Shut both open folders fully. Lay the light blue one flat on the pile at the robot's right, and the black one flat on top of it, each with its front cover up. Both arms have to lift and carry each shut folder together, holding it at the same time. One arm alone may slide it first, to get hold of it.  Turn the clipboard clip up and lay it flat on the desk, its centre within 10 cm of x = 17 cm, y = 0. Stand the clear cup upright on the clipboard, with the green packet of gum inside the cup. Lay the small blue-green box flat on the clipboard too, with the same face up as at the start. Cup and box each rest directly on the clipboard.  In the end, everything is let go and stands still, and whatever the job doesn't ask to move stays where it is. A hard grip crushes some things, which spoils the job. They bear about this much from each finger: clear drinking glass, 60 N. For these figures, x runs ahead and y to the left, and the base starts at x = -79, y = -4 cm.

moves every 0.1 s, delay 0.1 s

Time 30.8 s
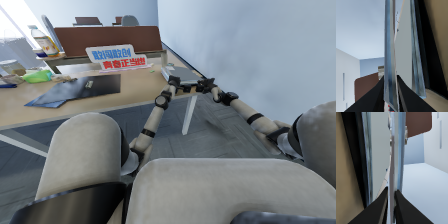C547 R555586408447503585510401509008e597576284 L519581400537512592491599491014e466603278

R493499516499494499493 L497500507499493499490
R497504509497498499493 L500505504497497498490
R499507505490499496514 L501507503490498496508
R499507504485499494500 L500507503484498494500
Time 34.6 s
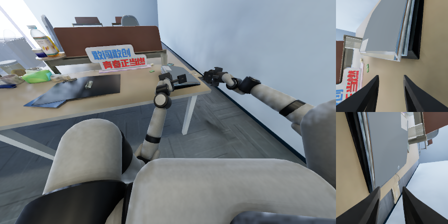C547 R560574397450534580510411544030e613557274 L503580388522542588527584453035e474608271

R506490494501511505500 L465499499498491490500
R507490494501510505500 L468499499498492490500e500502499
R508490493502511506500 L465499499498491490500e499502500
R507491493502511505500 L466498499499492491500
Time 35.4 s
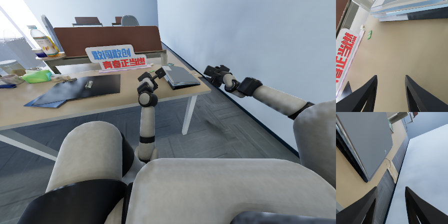C547 R565567391473524593537413533037e617554269 L473579387508544589560570460039e476609270

R508489494502512506500 L466497499499492490506
R505488493502510506500 L466496499499491490500
R502493496501506503500 L468495499499492490500
R500497499 L467495499499492490500
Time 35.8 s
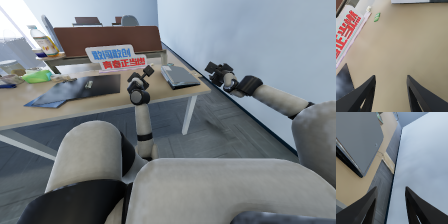C547 R567564388484522596546415527037e617555268 L460579387504546589571561466043e478608273

R500498501 L467497500499491491500
R500497501 L469496501499492491500
R500498501 L467498501499492490500
L467498500499492490500
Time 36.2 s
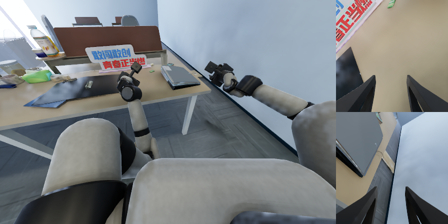C547 R567563388485522596547416526037e617555269 L444578386497548588583550476043e479605278

L470498501499492490505e494491514
L468498501499492490505e492490516
L468497500499492491500
L467497500499492491500
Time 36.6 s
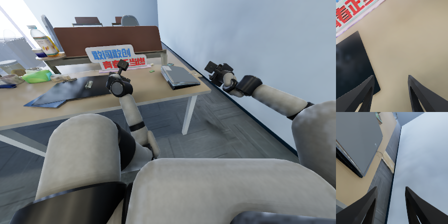C547 R567563388485522596547416526037e616555269 L430577385492550586592537487047e478601284

L467497501499492491500
L467497501499492491500
L469496501499492491505
L467496501499492490505
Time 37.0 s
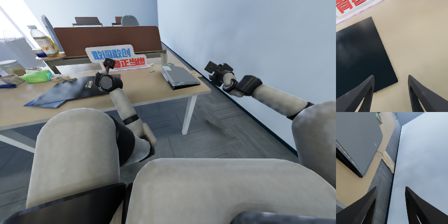C547 R567563388485522596547416526037e616555269 L418577385489553584596527496048e475596289

L468496501499492491500
L467495501499492492500e479482513
L467496501499492491500e478481512
L465496498499492493500
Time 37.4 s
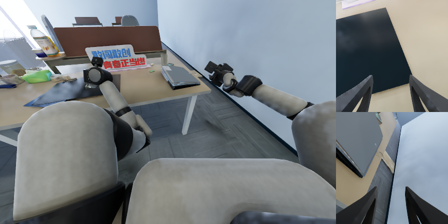C547 R567563388485522596547416526037e616555269 L406577385487557581599513507051e470589295

L478495500500495496500
L484496501500496496500
L483499501499496495500
L481498499499495496500
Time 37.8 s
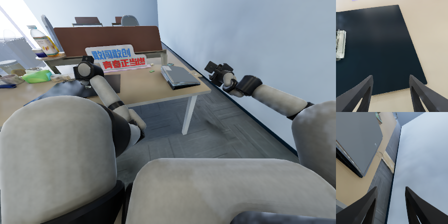C547 R567563388485522596547416526037e616555269 L397577385486560579599506513051e465583299

L485496500500496498500
L488497500501497498500
L488500499500497498500
L489500499500497498500
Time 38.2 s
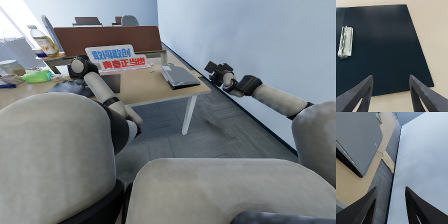C547 R567563388485522596547416526037e616555269 L392576385485561577598501518051e462579300

L490498500500497498500
L490498500500497498500
L490499499
L493500499
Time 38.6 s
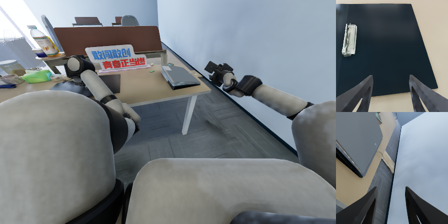C547 R567563388485522596547416526037e616555269 L390576385485562577598499520051e461577301

L496500499
L498500500
L498500500
L498500500
L497500500
L498500501
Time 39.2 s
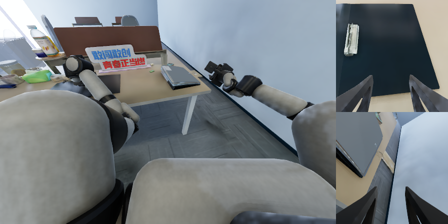C547 R567563388485522596547416526037e616555269 L389576385485562577598499521051e460576301

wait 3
B502504500
B504509500
B505513500
B506517500
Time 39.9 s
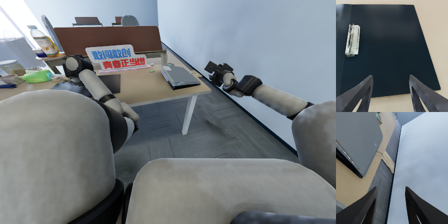C547 R566563388485522596547416526037e616555269 L388576385484562577598499521051e460576302

B506518500
B506519500
B506519500
B506519500
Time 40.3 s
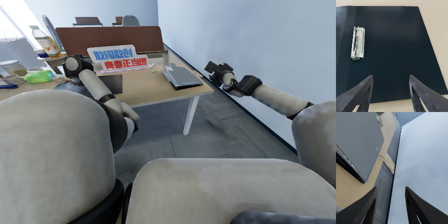C546 R566561389484522596547416527037e616553270 L387574384484562577598499522051e460574301

B507519500
B507518500
B507518500
B506518500
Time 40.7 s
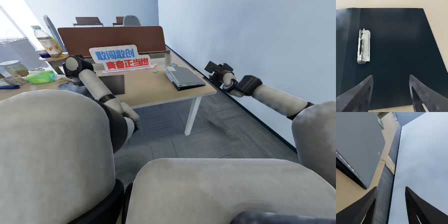C547 R567561389484522596547416527037e618553270 L389573384483562577598499522051e461573301

B506518500
B506519500
B506519500
B506519500
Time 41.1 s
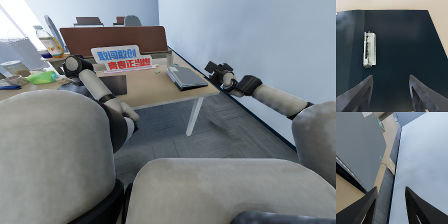C546 R568557392484522596547416527037e619549273 L389570386483562577597499522051e462570303

B506519500
B506518500
B506518500
B506518500
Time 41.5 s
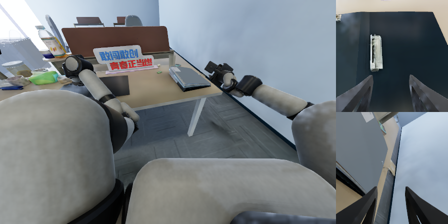C546 R565559391483522596546416527037e617551273 L387572384483562576597499523051e460572302

B506518500
B507519500
B507519500
B505514500
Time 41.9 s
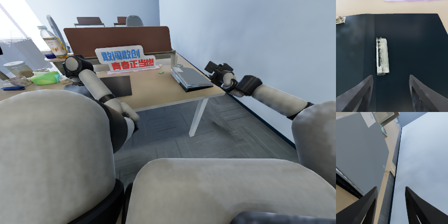C546 R566557392484522596547416527037e618549273 L387570386483562577597499522051e461570303

B503509500
B502505500
hold
hold
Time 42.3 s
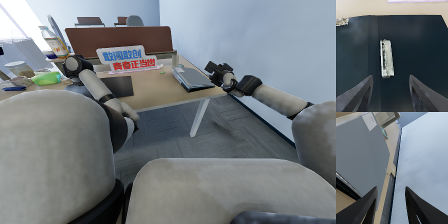C546 R565563392484522596547416527037e616555274 L387575387483562577597499522051e459575304

hold
Le499501500
L498500501e497501499
L497499503501500501500e494502498
L495497505502500502500e491503496
L495497507503500503500e489504495
L494499508503500503500e486505493
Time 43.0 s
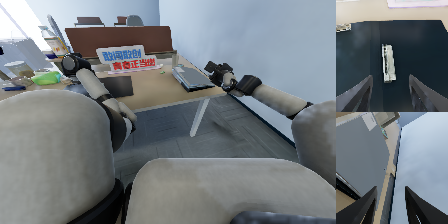C546 R565563392484522596547416527037e616555274 L385573388482559579598500522051e457575303

L494502507502500502500e484505492
L494502507502500502500e482504491
L494502507502500502500e481504490
L495504506e480503489
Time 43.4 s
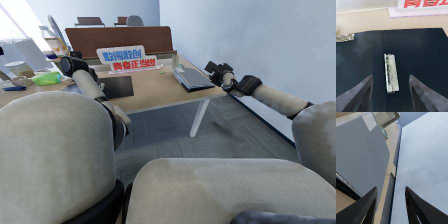C546 R565563392484522596547416527037e616555274 L383571392481554582598502522051e451576300

L496506505500499501500e479503488
L497507504e480503487
L498511502e480502487
L498514500e480501487
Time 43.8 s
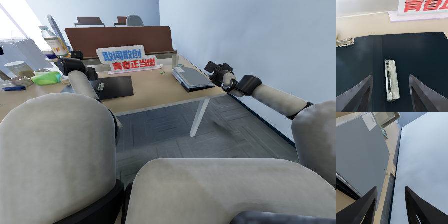C546 R565563392484522596547416527037e616555274 L382572395480552583598503522051e443577296

L498515498497500499500e481500487
L499516496496500498500e482499487
L499516495496499498500e483498488
L499517494496499499500e484498488
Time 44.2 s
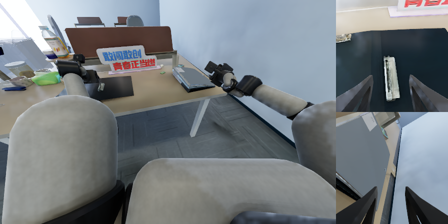C546 R565563392484522596547416527037e616555274 L382576395481554582598501522051e436576291

L500518493495499498500e486498489
L500517493495499498500e488497491
L500515493495499499500e490497492
L500513494496499499500e492498493
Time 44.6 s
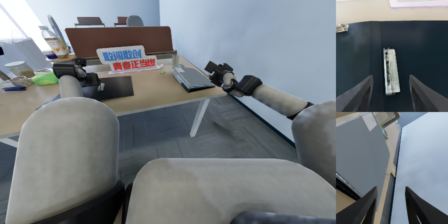C546 R565563392484522596547416527037e616555274 L382581393481558579597500523051e430575287

L500512494496499499500e494499495
L500509496497499499500e497500497
L501507498e499501498
L501505499
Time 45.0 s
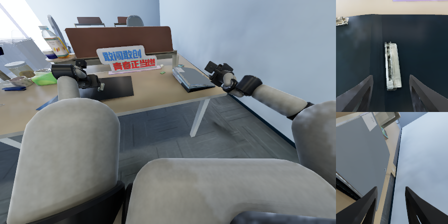C546 R565563392484522596547416527037e616555274 L382583392481561577597499525051e428574286

L502504499
L501504499
L502504499
L502503499
L501503499
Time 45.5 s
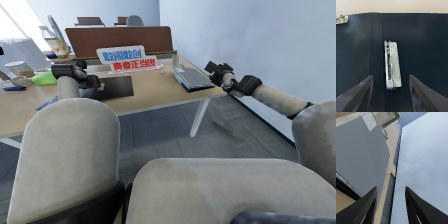C546 R565563392484522596547416527037e616555274 L382584392481561577597499525051e428574286

L500503500
hold
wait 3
L499509506
L498516511500501501500
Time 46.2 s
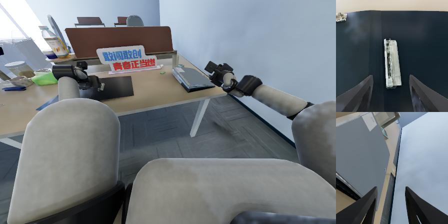C546 R565563392484522596547416527037e616555274 L382585392481562576597499525051e428574286

L498520513
L498515510
L499508509
L501507508
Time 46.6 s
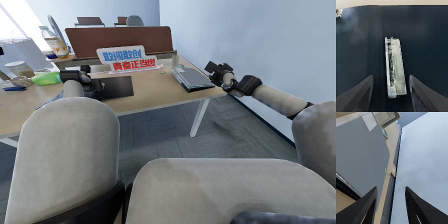C546 R565563392484522596547416527037e616555274 L381591395480562576597501524051e429573287

L501508507
L501508506
L501507506
L501507506
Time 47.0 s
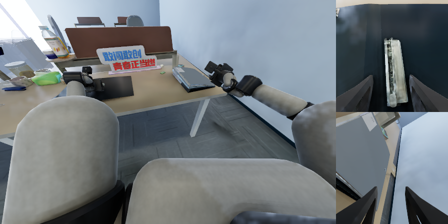C546 R565563392484522596547416527037e616555274 L380593397480562576597501525051e429572289

L501507507
L502507504
L503505502500501499482
L503505501500501499482
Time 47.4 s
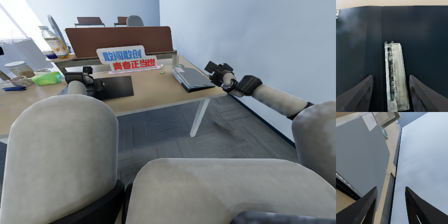C546 R565563392484522596547416527037e616555274 L379593399479561576597501525048e430571290

L503505501500501499489
L501504500
L501504500
L501504500
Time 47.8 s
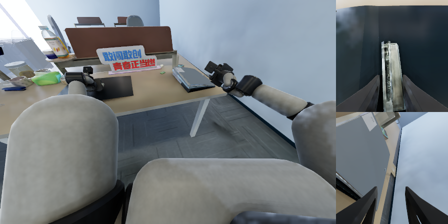C546 R565563392484522596547416527037e616555274 L380594399480561577597501524032e430571290

L501504500500500500480
L501503500500500500480
L500502500499500500485
L500502500499500500485
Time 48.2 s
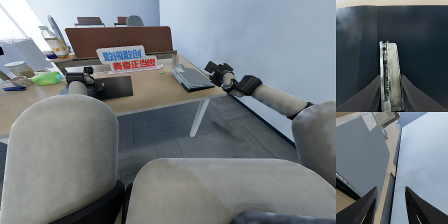C546 R565563392484522596547416527037e616555274 L380594399481561577597501524028e430571290

L499502500500500500485
hold
hold
hold
L500502499
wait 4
L503496488501499502490
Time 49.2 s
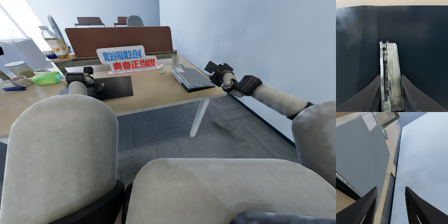C546 R565563392484522596547416527037e616555274 L380594400481561577597501524028e430572289

L505491477503499503490
L508497467
L509500465500498501490
L507499470
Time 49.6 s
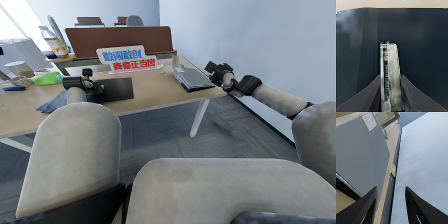C546 R565563392484522596547416527037e616555274 L384593390480559578597501524028e430582282

L507499470
L509499467500498501490
L508499470
L509500471
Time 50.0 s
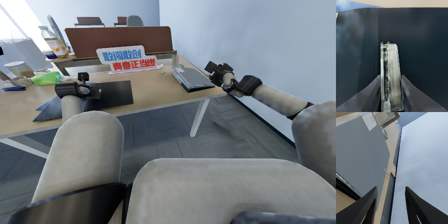C546 R565563392484522596547416527037e616555274 L386593376477559577596503527028e431591271

L510499468501499500490
L510500471
L511500472500499499490
L512501469
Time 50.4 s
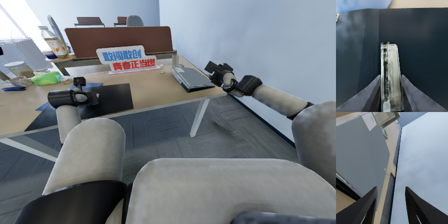C546 R565563392484522596547416527037e616555274 L388593365475559577596503529028e434597264

L510502473
L510506473500499500490
L512510470
L509510480500500499514e505508479
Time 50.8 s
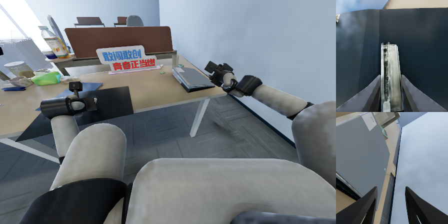C546 R565563392484522596547416527037e616555274 L391594353472558577595504531028e437601256

L505508493e499502490
L503501501
L502498502500501499492
L502499502500501499491
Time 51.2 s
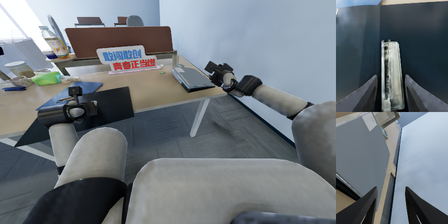C546 R565563392484522596547416527037e616555274 L392596349473558577595503531038e438603251

L501499501500500500494
hold
L501499502
hold
L501500501500500500518
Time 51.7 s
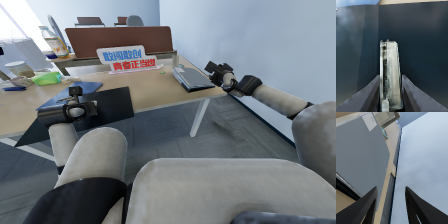C546 R565563392484522596547416527037e616555274 L393596349474559577595502531030e438603251

L501500501500500500518
L500500500500500500512
hold
hold
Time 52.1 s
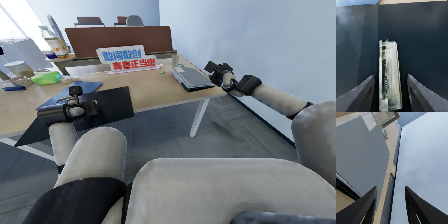C546 R565563392484522596547416527037e616555274 L393596349474559577595502531046e438603252

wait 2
L502482492500500500507
L503463483501500499507
L494461477506501499509
L488475476509504498506
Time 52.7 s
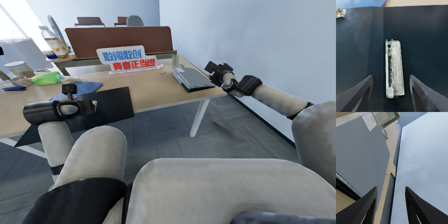C546 R565563392484522596547416527037e616555274 L393588344474559577595500532053e437602252

L486492475507503497500e494498468
L484499475507502496506
L478499473509502497505
L478502473509502497500
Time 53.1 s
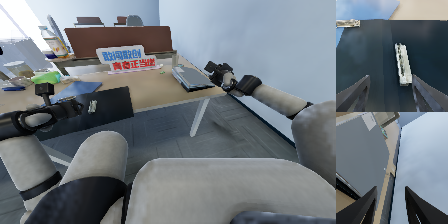C546 R565563392484522596547416527037e616555274 L386582335479549585596492528059e435601242

L480504473508503496505
L481500474509503496505e504498472
L480499474508502496500
L489502485504502497500
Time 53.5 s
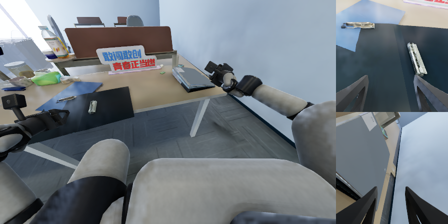C546 R565563392484522596547416527037e616555274 L376583322485538591596483523064e438600230

L491500489504502499505
L492497489506502499505
L490499486505501498500
L493500489504501498500
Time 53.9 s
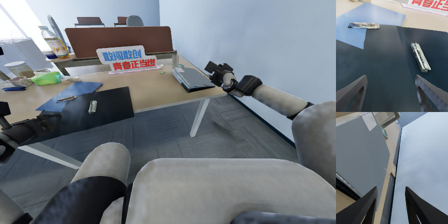C546 R565563392484522596547416527037e616555274 L373582319487534593596480521068e438600227

L494498492503501499500
L495498493
L495499494503501500500
L496499494503501500500
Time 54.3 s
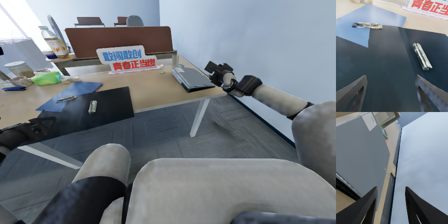C546 R565563392484522596547416527037e616555274 L371582315489530595595477519068e439599225

L495499493503500499500
L496498494
L498498497
hold
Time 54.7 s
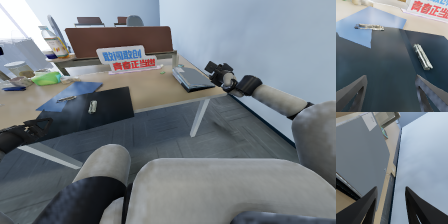C546 R565563392484522596547416527037e616555274 L369582314489529595595475519068e439599224

hold
hold
hold
B498498506
B495496511
